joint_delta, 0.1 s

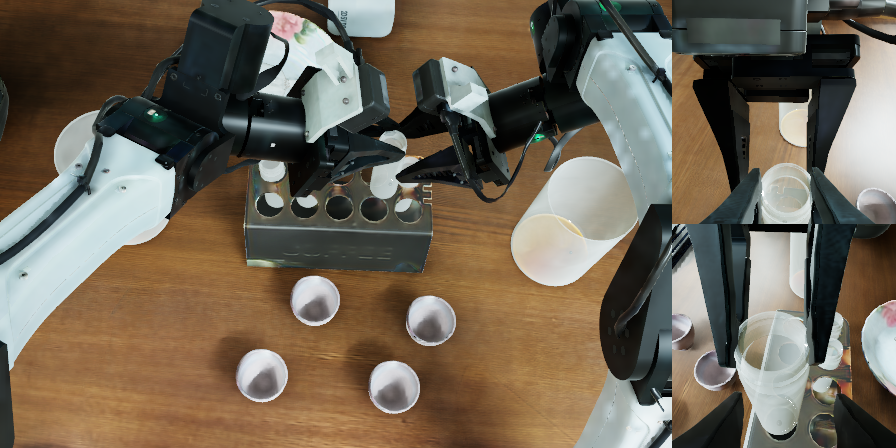R joints 1 114 95 -80 -59 -98, 353 -91 200, -11 85 -51, 99 12 -2, 44. L joints -28 97 72 -11 50 30, 344 -68 239, 11 -92 -38, -99 -12 1, 23. Camera 4 3 856, 38 -4 -92, 1 -100 4

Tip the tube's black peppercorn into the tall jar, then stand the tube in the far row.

R510476478513498526501 L500500497500498500495
